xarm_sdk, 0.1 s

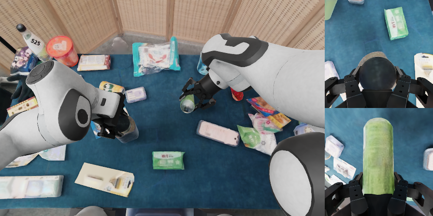R 470 -92 118, -27 56 -78, -53 -77 -37, 51. L 345 145 186, -3 -34 -94, -99 15 -2, 57. Camera 146 -6 839, 38 2 -92, 5 -100 0
right.set_servo_cartesian([469.5, -91.9, 118.4, -154.6, 30.5, -21.0])
right.set_gripper_position(513)
left.set_servo_cartesian([345.3, 145.2, 186.4, -178.8, -20.0, -98.9])
left.set_gripper_position(574)

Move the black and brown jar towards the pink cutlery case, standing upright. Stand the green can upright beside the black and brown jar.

right.set_servo_cartesian([469.0, -80.4, 130.8, -152.7, 41.4, -28.8])
right.set_gripper_position(113)
left.set_servo_cartesian([376.2, 106.4, 185.2, -179.9, -19.8, -94.0])
left.set_gripper_position(176)
